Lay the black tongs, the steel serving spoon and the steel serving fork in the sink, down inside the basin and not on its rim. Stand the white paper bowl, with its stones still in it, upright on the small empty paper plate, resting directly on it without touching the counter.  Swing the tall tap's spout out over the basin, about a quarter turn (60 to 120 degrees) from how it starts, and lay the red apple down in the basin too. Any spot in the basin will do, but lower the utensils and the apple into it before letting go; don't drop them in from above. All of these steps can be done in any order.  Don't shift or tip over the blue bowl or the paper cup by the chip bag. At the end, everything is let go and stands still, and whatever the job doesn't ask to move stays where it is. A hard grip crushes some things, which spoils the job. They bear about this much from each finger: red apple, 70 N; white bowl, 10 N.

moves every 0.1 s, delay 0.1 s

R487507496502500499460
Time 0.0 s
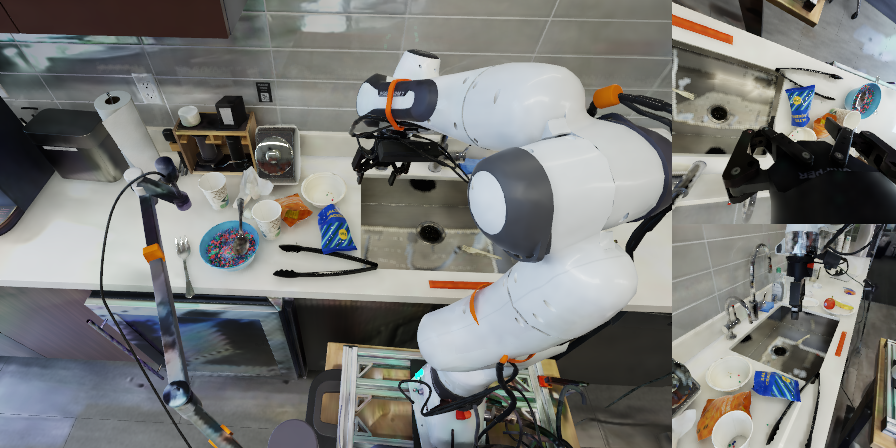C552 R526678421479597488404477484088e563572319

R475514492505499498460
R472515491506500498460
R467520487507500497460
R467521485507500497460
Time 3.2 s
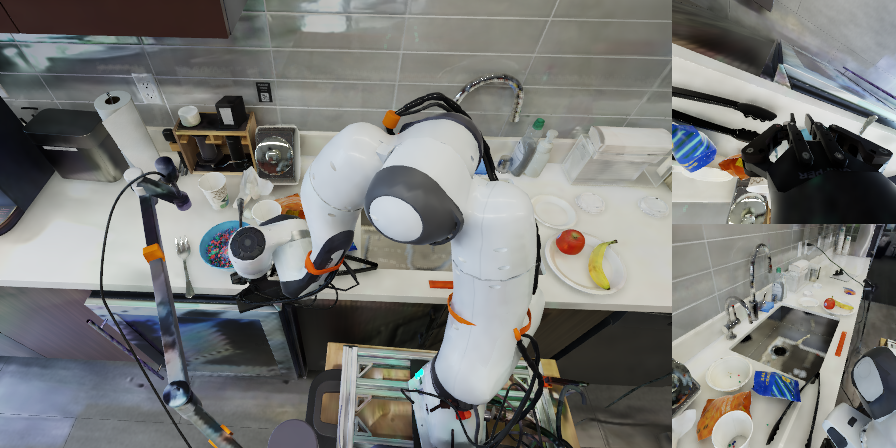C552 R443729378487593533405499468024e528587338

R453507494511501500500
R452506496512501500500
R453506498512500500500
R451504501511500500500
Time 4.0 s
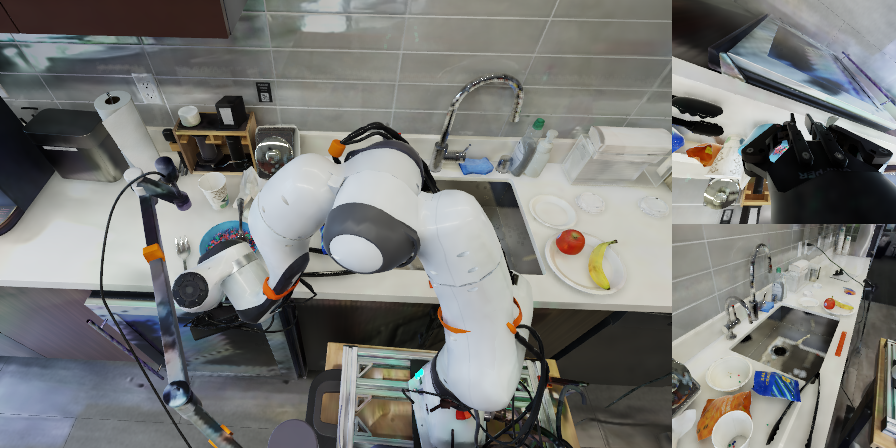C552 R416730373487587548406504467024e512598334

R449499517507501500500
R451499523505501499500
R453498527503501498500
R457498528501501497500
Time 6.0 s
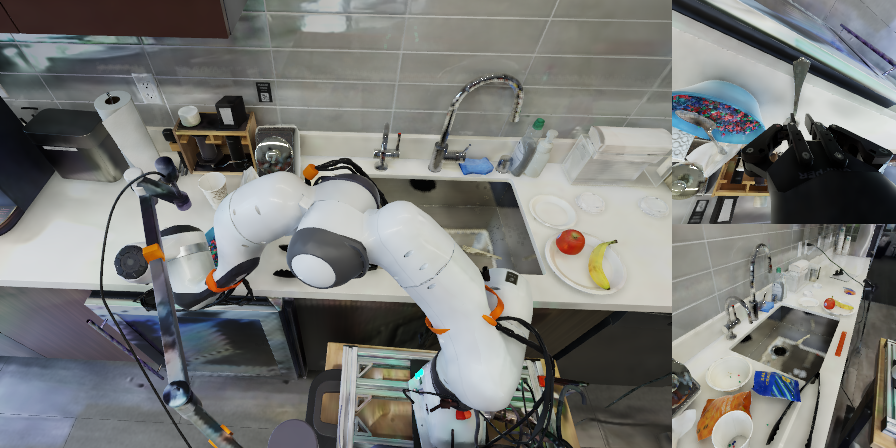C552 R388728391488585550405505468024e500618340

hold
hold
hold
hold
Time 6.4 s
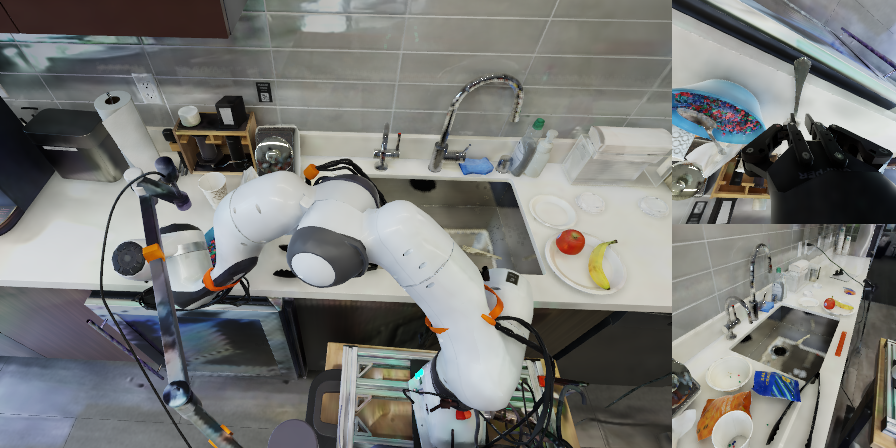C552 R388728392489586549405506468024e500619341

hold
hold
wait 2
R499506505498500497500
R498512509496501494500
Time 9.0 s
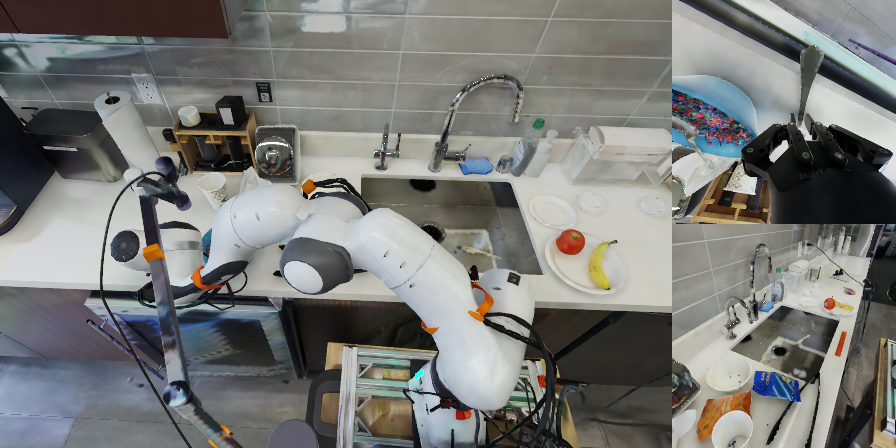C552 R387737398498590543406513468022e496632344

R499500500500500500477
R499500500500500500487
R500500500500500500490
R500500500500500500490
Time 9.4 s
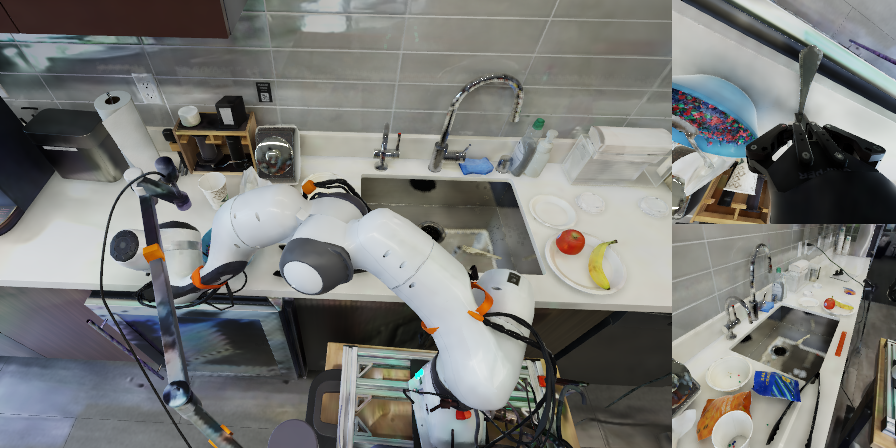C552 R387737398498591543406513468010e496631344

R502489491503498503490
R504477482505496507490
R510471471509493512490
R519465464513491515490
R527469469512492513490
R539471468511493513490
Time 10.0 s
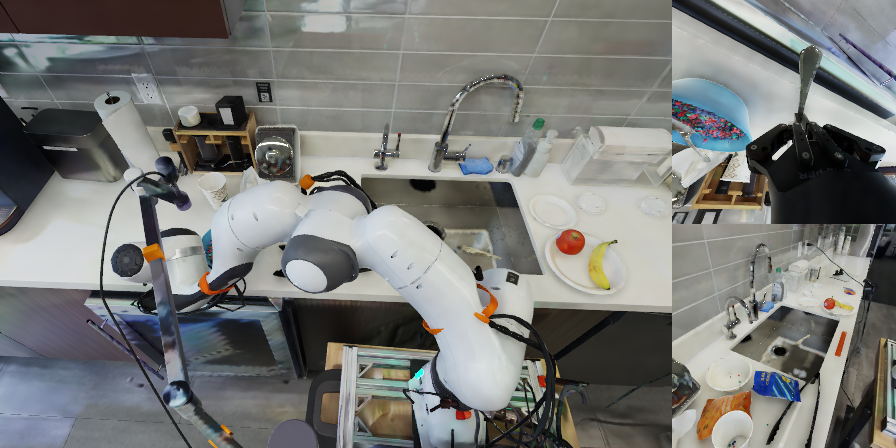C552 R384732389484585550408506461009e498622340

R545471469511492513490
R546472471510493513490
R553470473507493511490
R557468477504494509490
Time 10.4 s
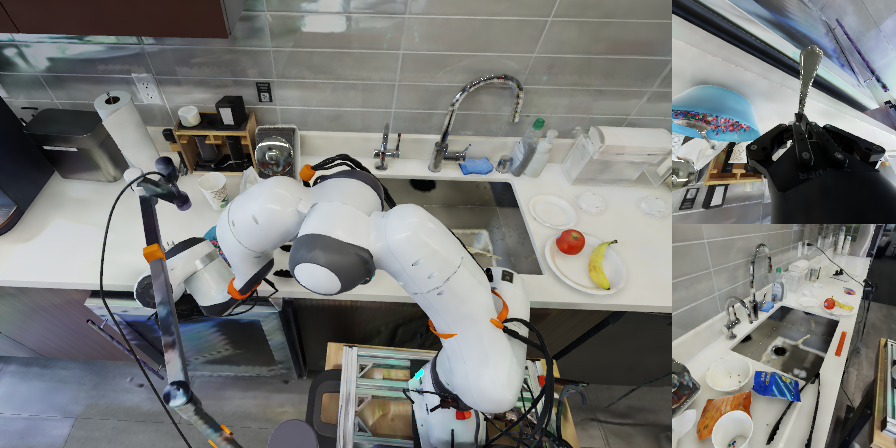C552 R391726382471576558411500455009e503609334

R559467481502494508490
R562467489499496505490
R564468495496497503490
R563469499495497501490
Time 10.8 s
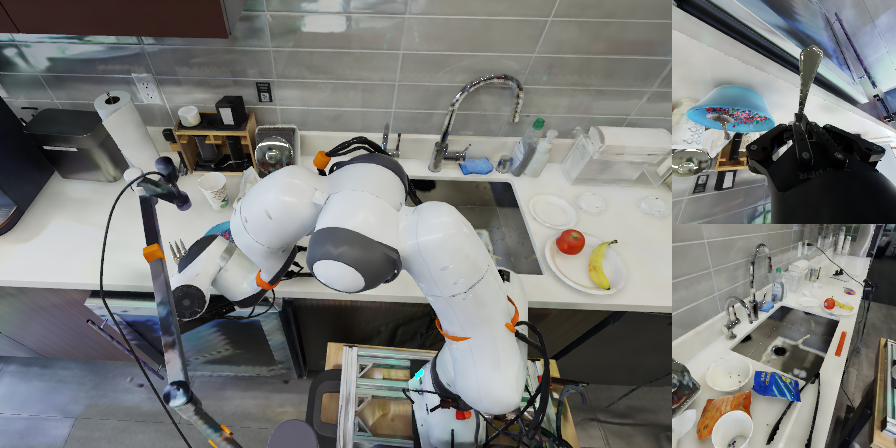C552 R402719380465573559413498451009e511598330

R563471503493498499490
R563474506492498498490
R562476507491498497490
R561478509490498496490
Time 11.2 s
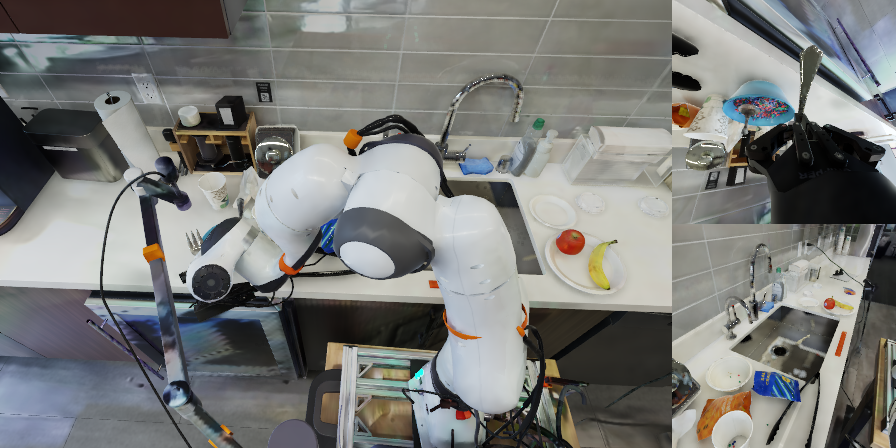C552 R415712384466576556413497451009e521590330

R561480510490499496490
R559481509490499496490
R558482510491499496490
R557483510491499497490
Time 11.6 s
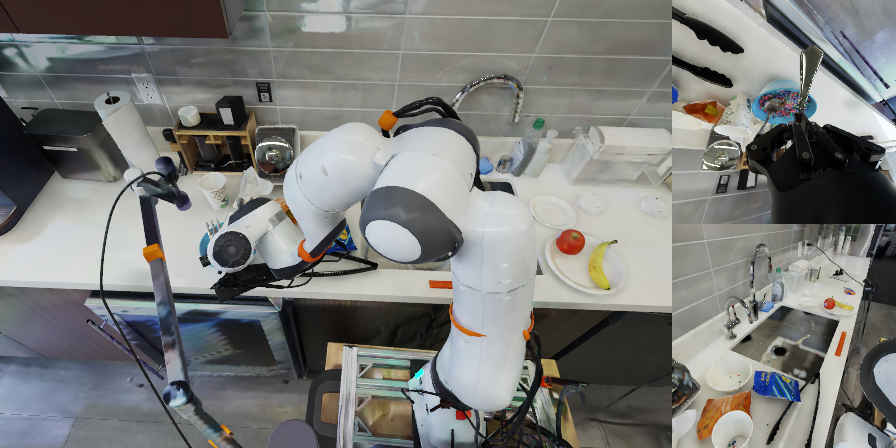C552 R428707391471581550412498452009e530584331

R556484510491499497490
R556486510491499498490
R555487511491499498490
R553487510492498499490
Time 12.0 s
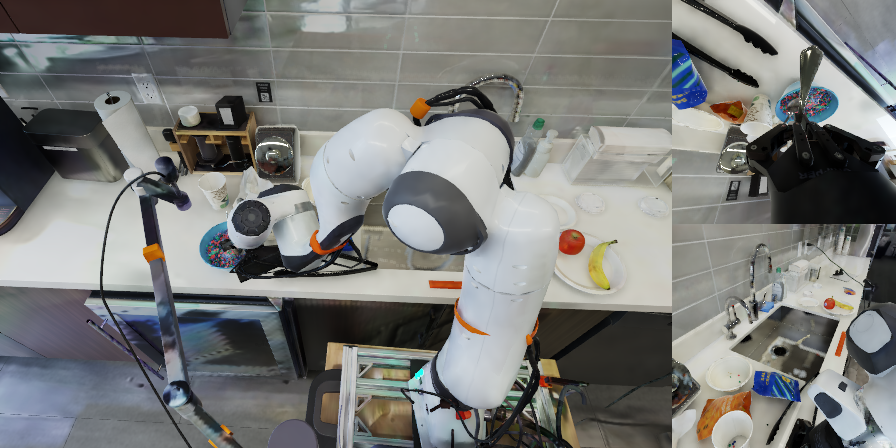C552 R442705398476586544412499453009e538580331

R552488510493498499490
R552489510494499500490
R550490510494499500490
R550491511495499501490
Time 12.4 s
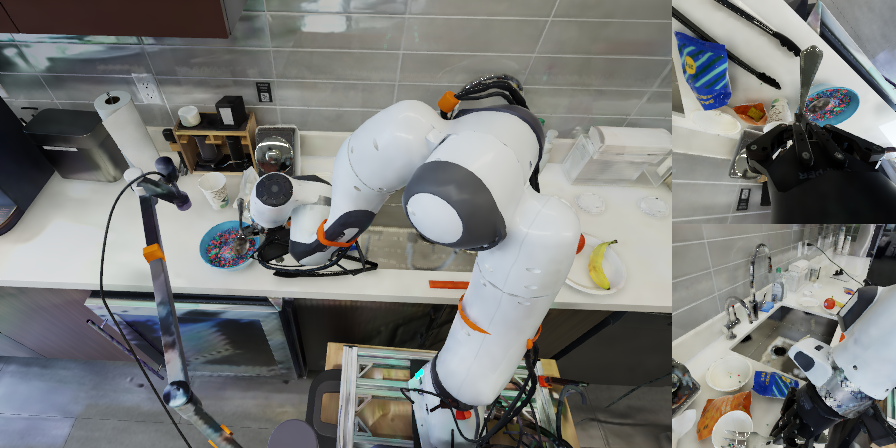C552 R455703405479590538412499453009e544578331

R550492512496499501490
R549493512497499501490
R549495513497499502490
R548495513497499502490
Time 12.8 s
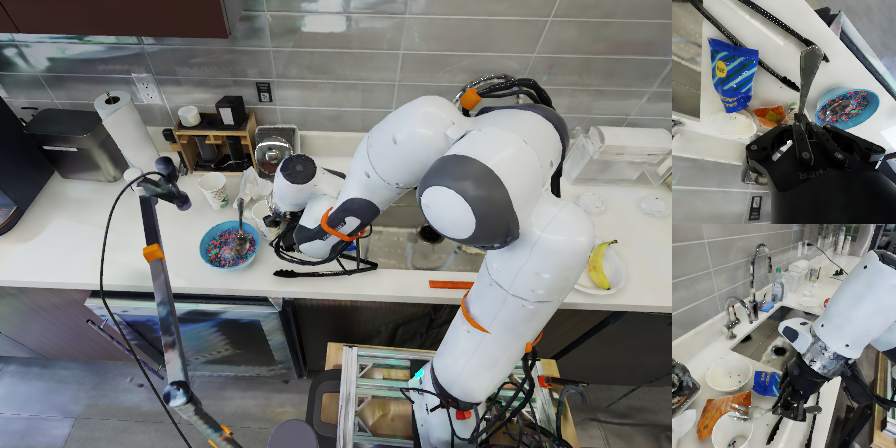C552 R468703412481592533412499453009e548576330

R547496514498500503490
R548497515
R548498517500500503490
R549499517500500502490
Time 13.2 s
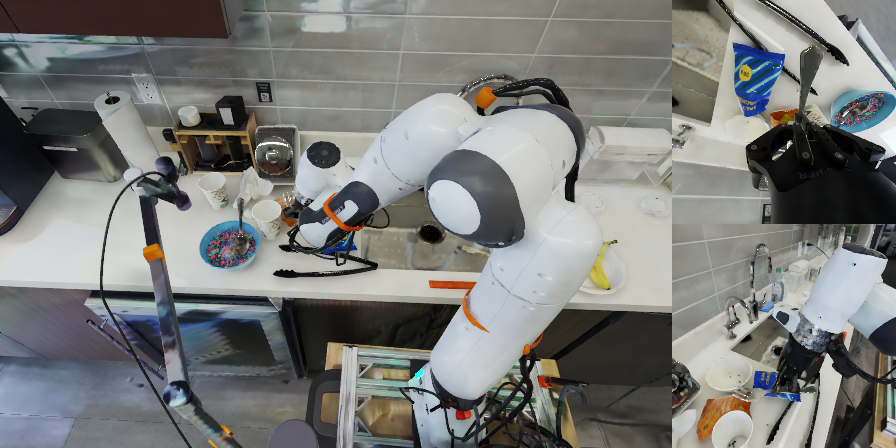C552 R480705417481594529412496453009e551576330

R549499519
R549500520501500502490
R549501519501501502490
R549503520501501502490
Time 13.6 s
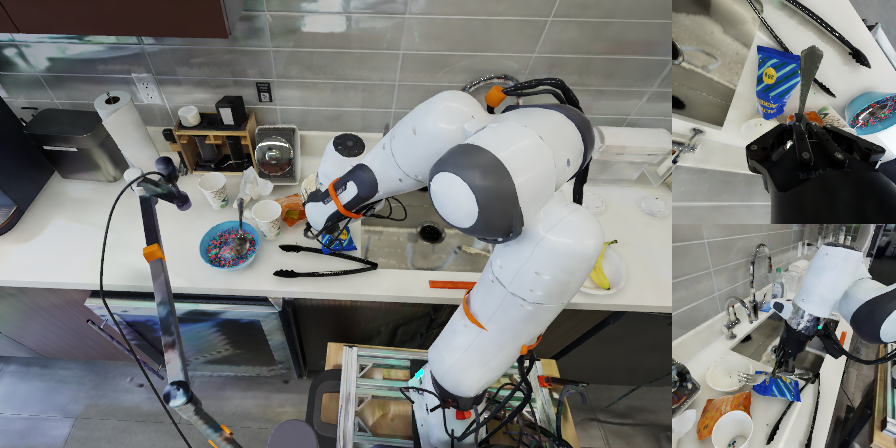C552 R492706424480594526412494453009e553576331

R549506521
R548508522501501502490
R548512523
R548514525501501501490
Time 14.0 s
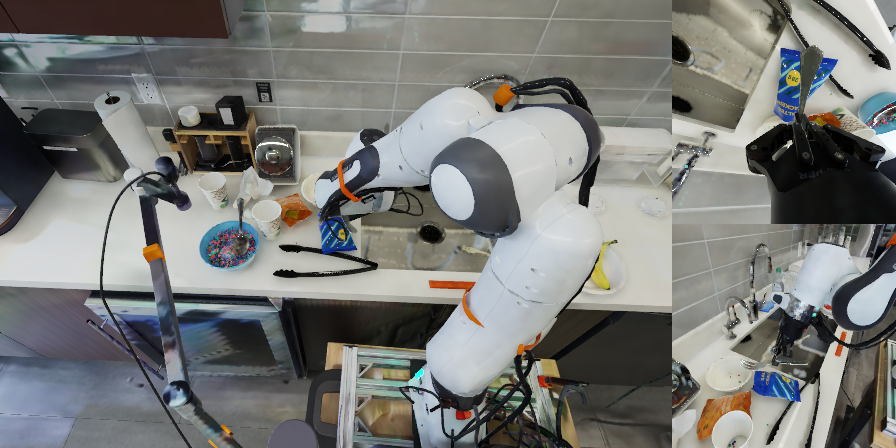C552 R505709429477594525412492453009e554576333

R546514526
R544516527500501501490
R542517527
R541518527
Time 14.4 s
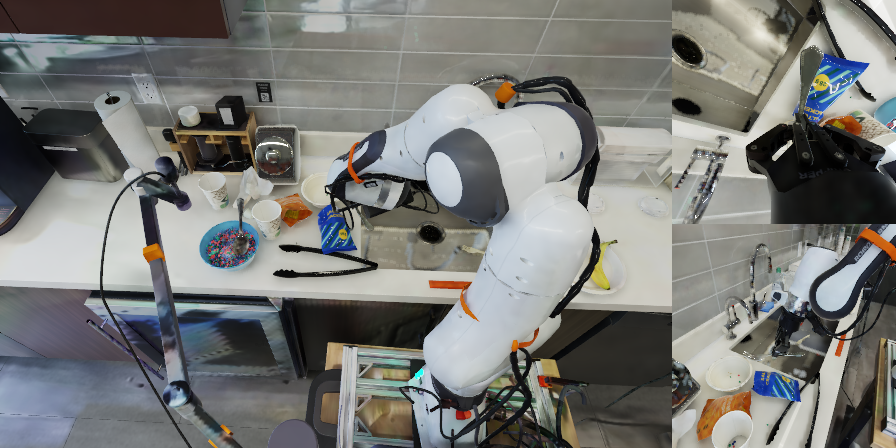C552 R517714436476594525412491453009e554578339

R540520527500501501490
R540522527
R539523526499501502490
R538527527
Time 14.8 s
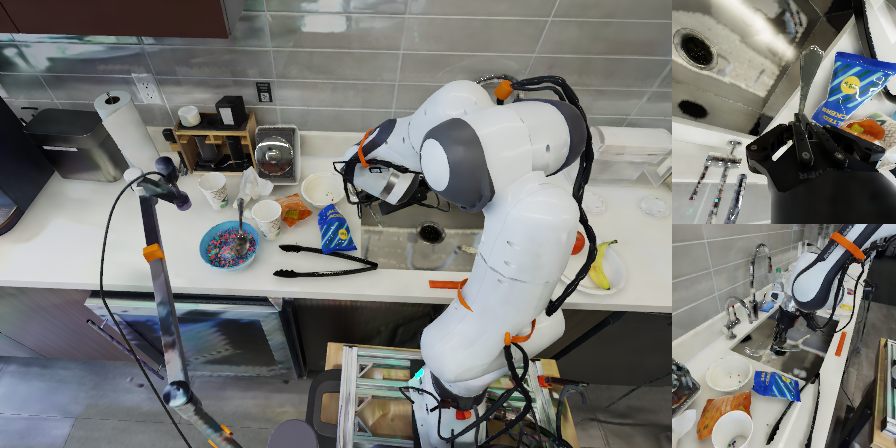C552 R527720443475594524412489453009e555582346

R537529527
R535530527
R532534526500501501490
R530537525
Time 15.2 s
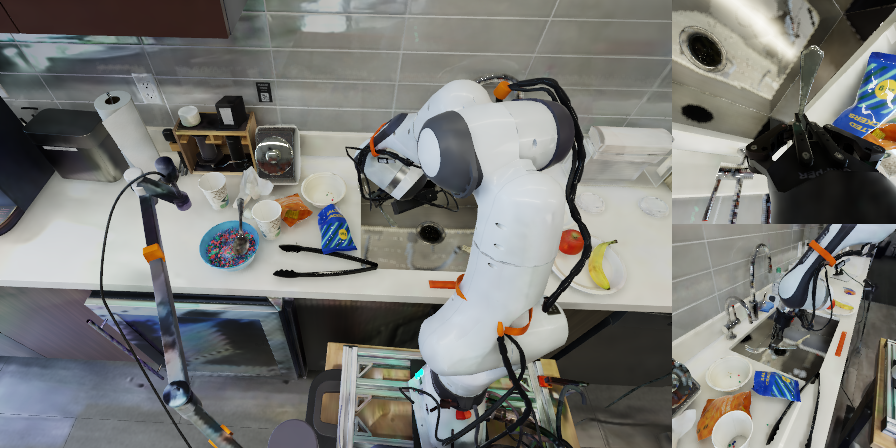C552 R536728449474594523413488453009e557587356

R528538524
R525541524
R523543523500501500490
R521543522
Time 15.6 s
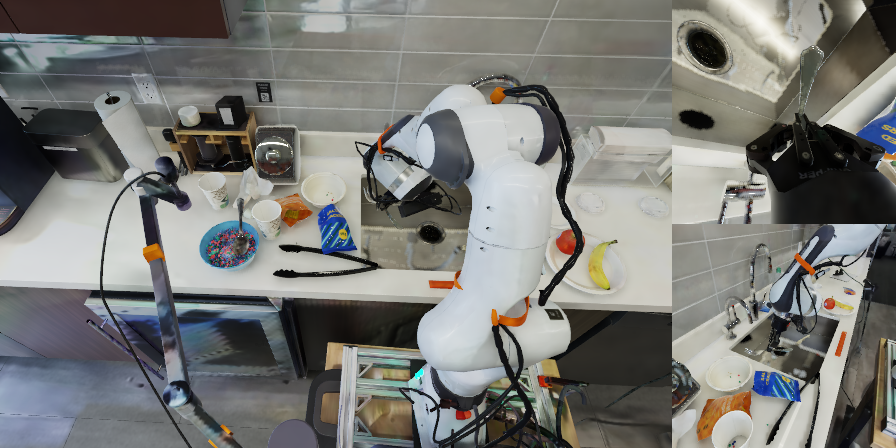C552 R542740455472594522413486452009e559595366

R518545521
R516547521
R515547520
R514548519502503498490
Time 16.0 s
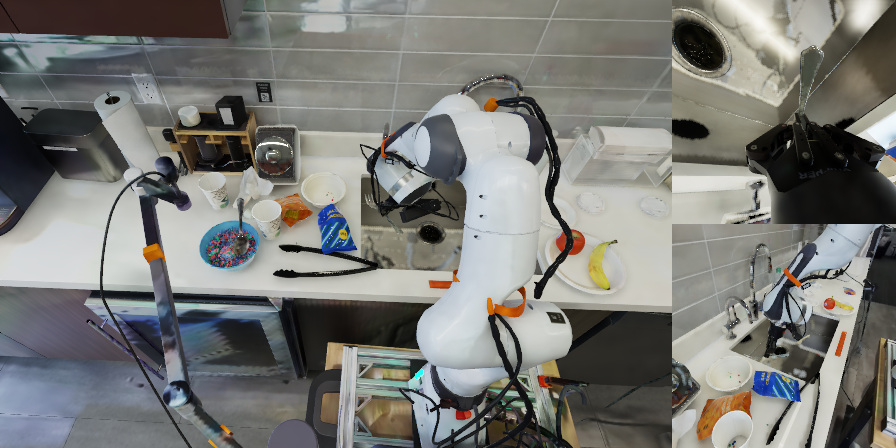C552 R544753459471593520414484451009e562605375

R513548518502503498490
R512545517502503497490
R512534515502503497490
R511528513503503497490
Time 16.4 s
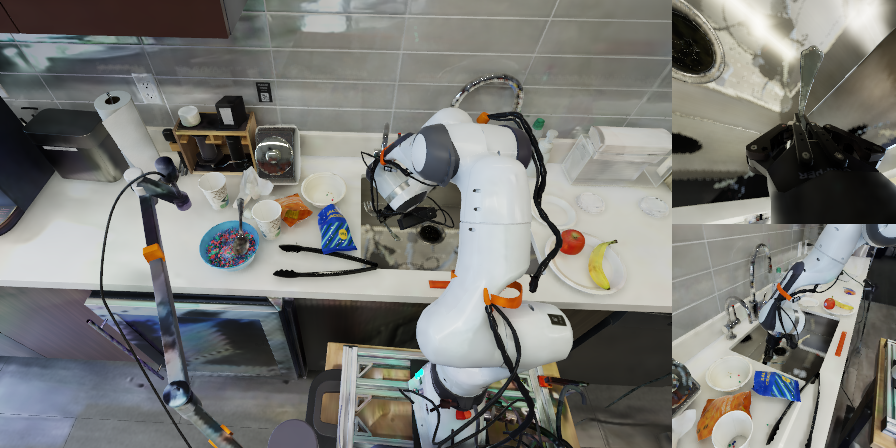C552 R544767462470593519414483452009e563616382

R510522511503502497490
R511519510503502497490
R512516508503503497490
R513513507503503497490
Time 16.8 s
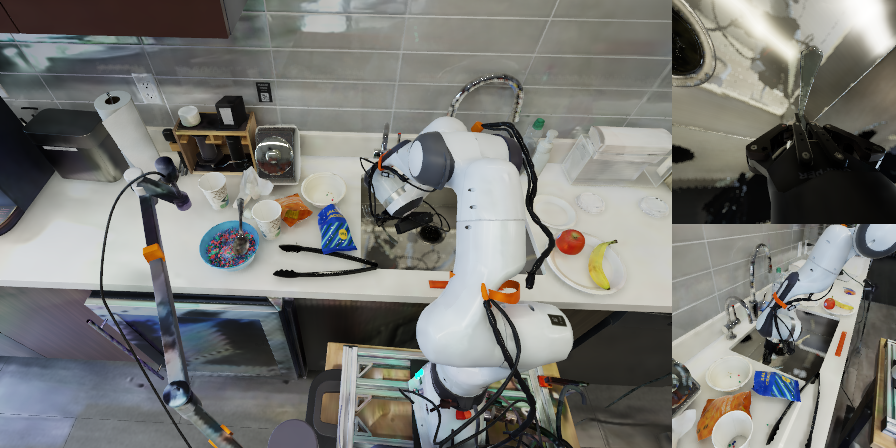C552 R543773464470593520414483451009e563623385

R513511506502503497490
R513510506502503497490
R513509506502502497490
R512509505502502497490
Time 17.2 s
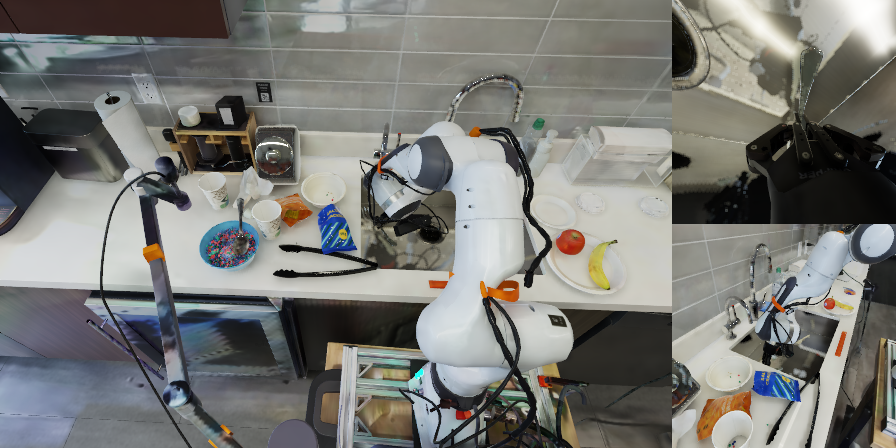C552 R542777464470593520414483452009e564626386

R513507504502502496490
R513504503502502496490
R513501503502502496490
R514501502502502496490
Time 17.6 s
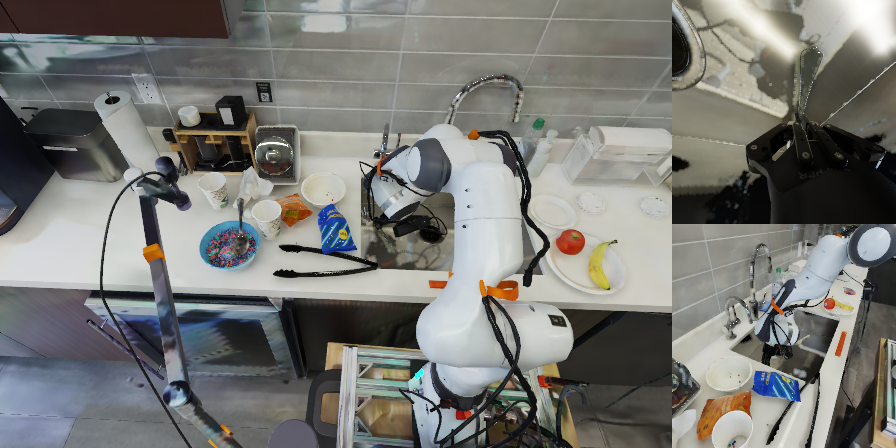C552 R542778465470593520414482452009e564628387

R514501501502502496490
R514501501502502496490
R511501500501502497490
R508500498
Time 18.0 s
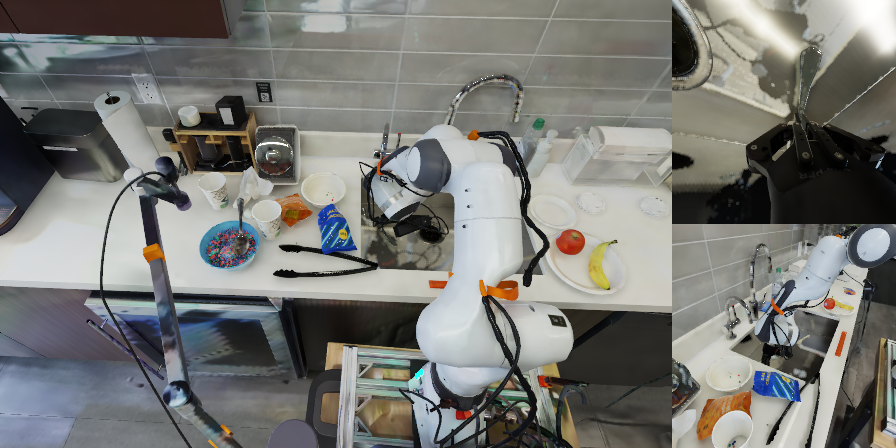C552 R544779466472593522413485453009e564628387

R505500497
R503500497
R501499497
R500499497
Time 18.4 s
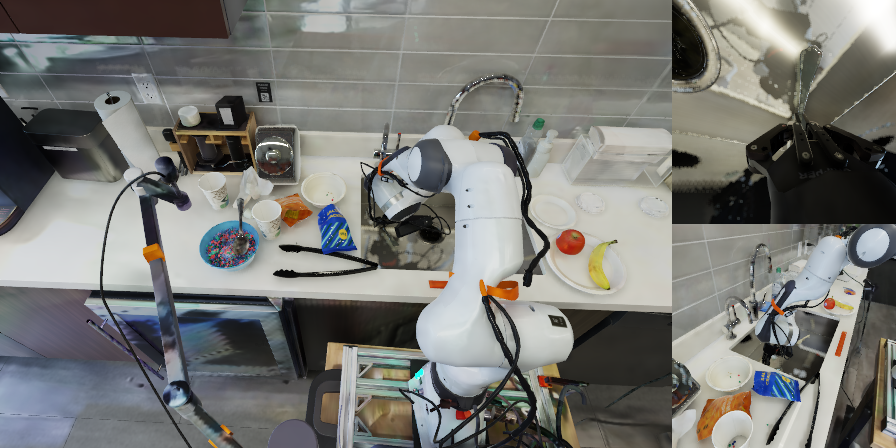C552 R545779466473594523413486453009e564629387

R500499497
R500499497
R500499497
R500499497
R500499497
R499499497
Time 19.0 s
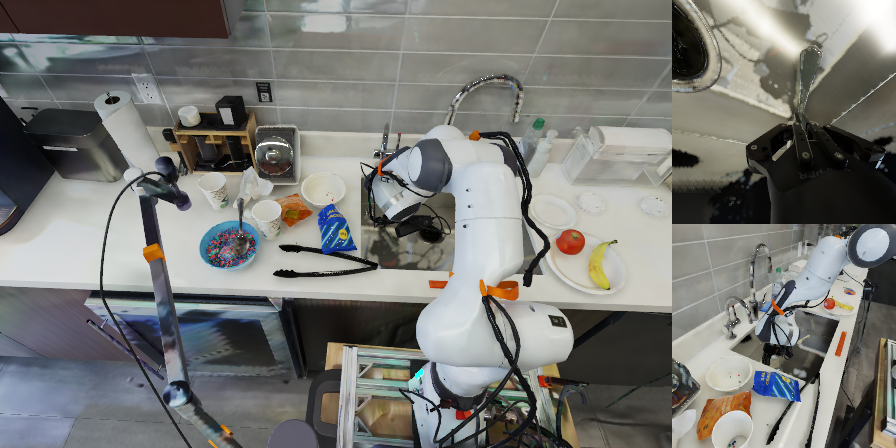C552 R546779466473594523413487453009e564628387

R499499497
hold
hold
hold
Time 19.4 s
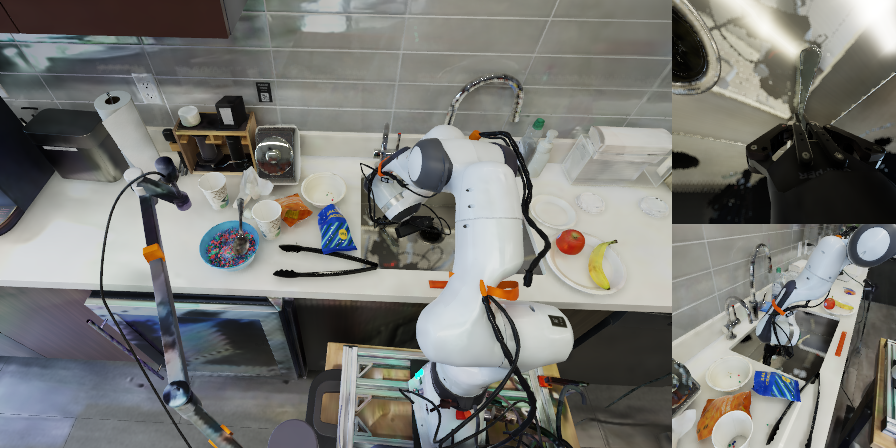C552 R546779465473594522413486453009e564628387

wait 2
R500499502
R500499502
R500499502501500500520
R500498502501500500520
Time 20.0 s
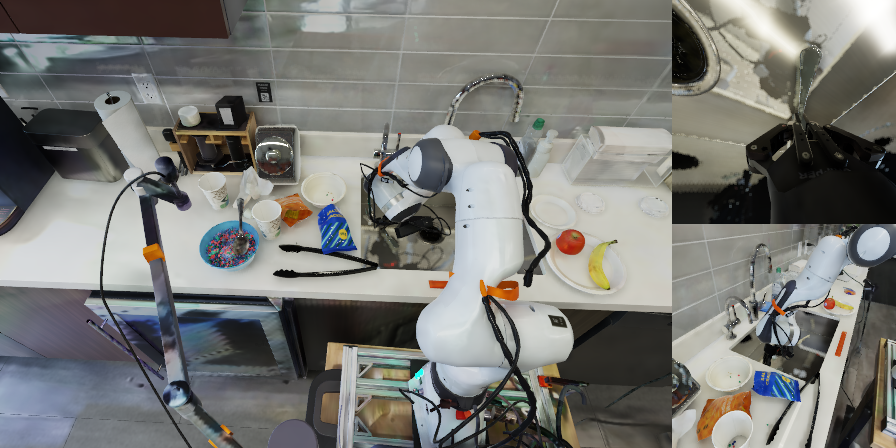C552 R545779465473594522413486453009e564628387

R501482495501498500520
R503466489501497499512
R501448479500493497500
R498435471500489495500
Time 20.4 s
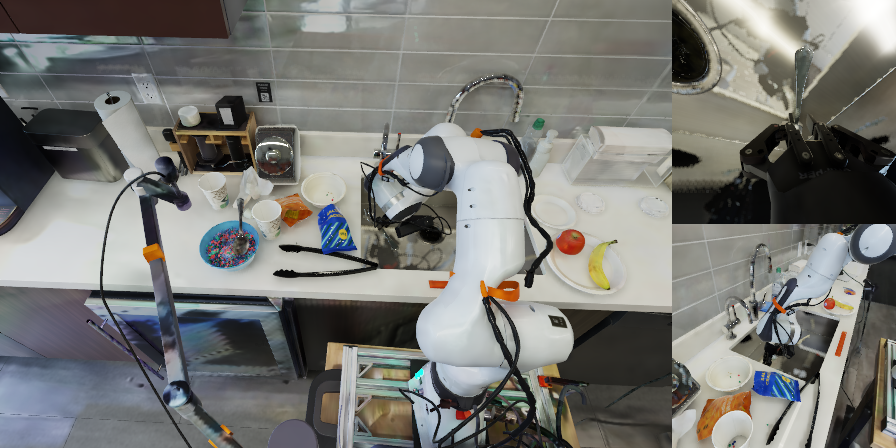C552 R546774464473594522413487452030e564622384

R491430462499485494500
R486429455498482493500
R482431450497481493500
R480433448496480492500
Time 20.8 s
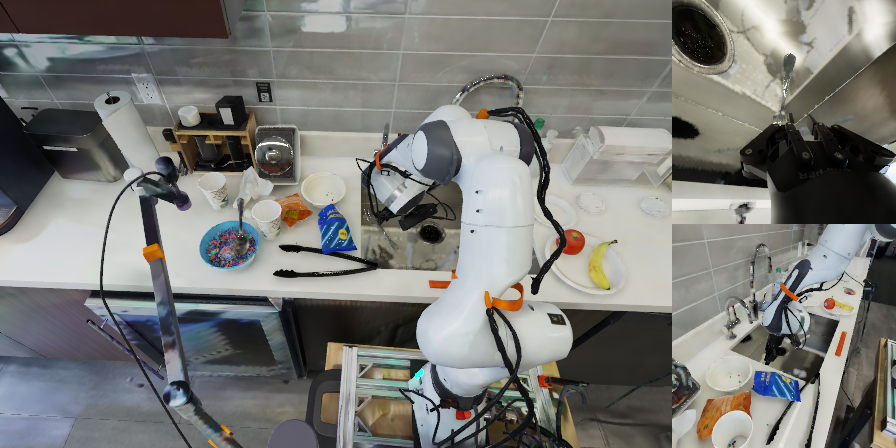C552 R542756455476595518422493438030e560606375

R479435448496480493500
R478436448497479493500
R478437449498480494500
R478437450498480494500
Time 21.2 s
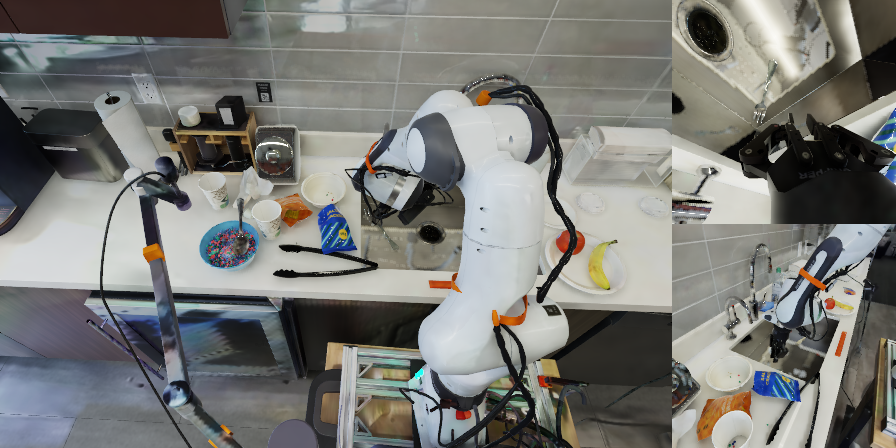C552 R534739442481598511437496423030e555591360

R477439449499480494500
R475441449500480494500
R474451451500482495500
R474460454500484496500
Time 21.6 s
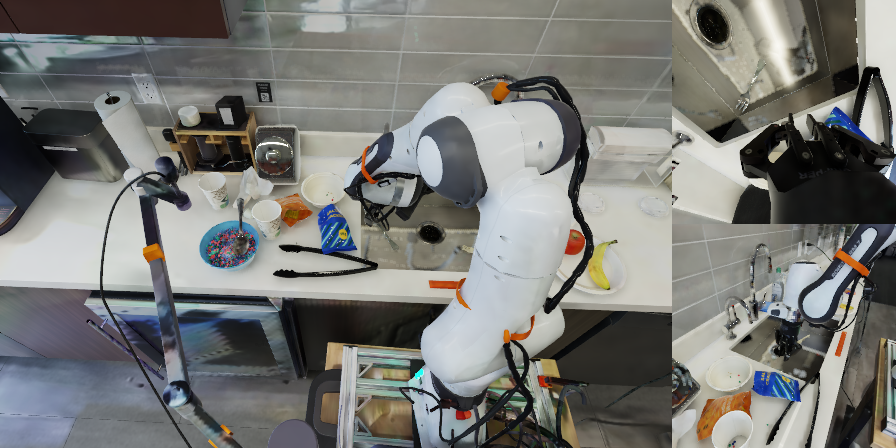C552 R526724427486599507454500411030e555580344

R476468459500486497500
R475476462500487496500
R473481463500486496500
R470484464500486496500
